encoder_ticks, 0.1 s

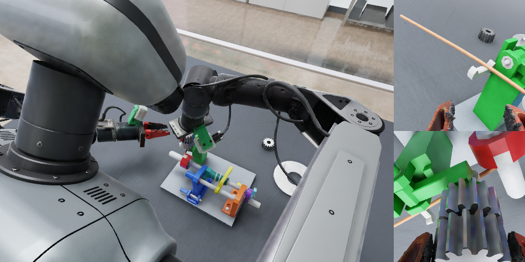R joints 38 168 -62 -17 -82 -134, 367 43 185, 14 23 -96, -88 47 -2, 42. L joints 4 119 -44 128 34 -104, 376 140 134, 69 -68 -24, -64 -73 24, 28. Camera 4 -197 696, 57 33 -76, 50 -87 0
2479,3962,1346,1860,1118,523,42,2096,3401,1543,3503,2438,870,28

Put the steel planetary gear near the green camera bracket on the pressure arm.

2471,3961,1345,1852,1117,523,0,2096,3401,1543,3503,2438,870,28
